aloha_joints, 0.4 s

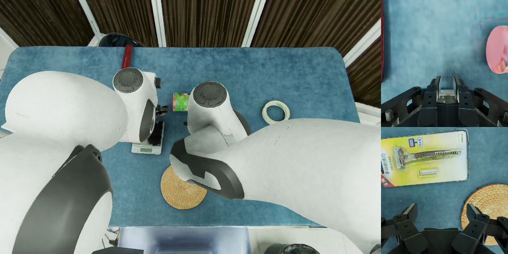R joints 13 14 15 -139 -7 153 73, 437 -12 78, 1 1 -100, -100 -10 -1, 76. L joints -23 24 12 -136 -14 171 -45, 546 171 37, 20 0 -98, 3 -100 1, 22. Camera 183 3 829, 38 3 -92, 10 -99 1
[-0.399, 0.422, 0.202, -2.365, -0.251, 2.979, -0.793, 0.25, 0.225, 0.240, 0.258, -2.420, -0.130, 2.666, 1.278, 0.90]

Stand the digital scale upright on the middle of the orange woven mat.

[0.015, 0.273, 0.059, -2.342, -0.474, 2.416, -0.232, 0.00, 0.370, 0.457, 0.237, -2.126, -0.186, 2.562, 1.486, 0.89]
